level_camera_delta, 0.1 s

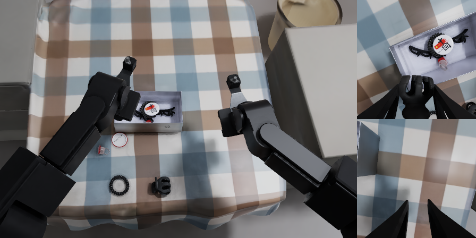R 195 809 342, -8 95 30, 97 0 25, 28. L -87 808 374, 7 98 20, 94 0 -33, 47. Camera 916, 7 92 39, 100 -7 0

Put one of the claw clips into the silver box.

R500500500500500500501 L528500517499479500456
